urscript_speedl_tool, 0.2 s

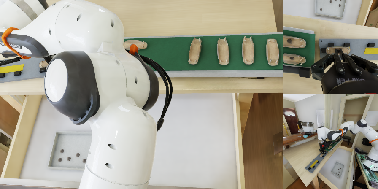R -461 807 648, 1 100 -1, -100 1 -2, 14. Camera 848, -15 85 50, 98 17 0

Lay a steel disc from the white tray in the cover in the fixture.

speedl(in_tool([0.003, -0.002, 0.016, 0.00, 0.00, 0.00]), a=5)
rq_move(246)
